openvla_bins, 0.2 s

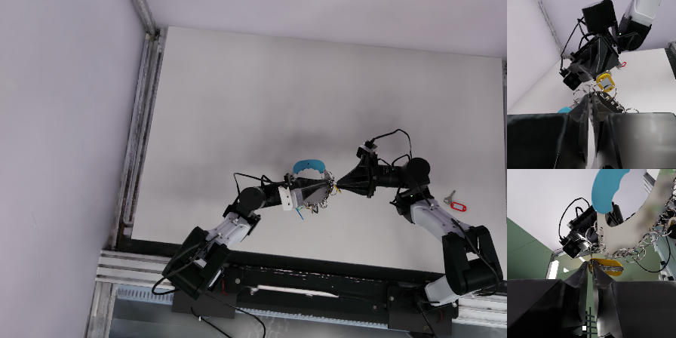R 228 34 1173, -100 -9 3, -3 65 76, 2. L 175 37 1175, 97 -21 -15, 21 98 2, 2. Camera 1369, 0 -23 -97

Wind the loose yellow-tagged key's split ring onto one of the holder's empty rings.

128 129 128 142 129 128 0 128 128 128 128 128 128 0
